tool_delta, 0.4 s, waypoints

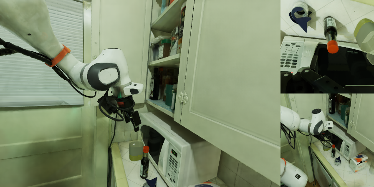R -22 223 493, 26 94 23, -55 -5 83, 88. Camera 525, 1 12 99, 100 -7 0

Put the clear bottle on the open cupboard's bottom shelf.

R497635595514457513500
